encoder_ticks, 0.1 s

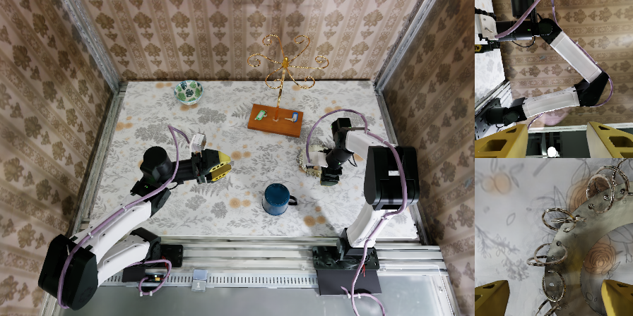R joints -2 102 59 -46 -12 -89, 297 -271 23, 1 20 -98, 100 -2 1, 65. L joints -29 55 25 32 54 -89, 194 59 276, 17 -98 2, -3 1 100, 39. Camera -178 12 966, 49 2 -87, 2 -100 -2
2030,3206,2716,1526,1913,1038,65,1715,2671,2330,2413,2659,1039,39

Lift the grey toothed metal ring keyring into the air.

2034,3225,2705,1556,1913,1043,64,1715,2671,2330,2413,2659,1039,40
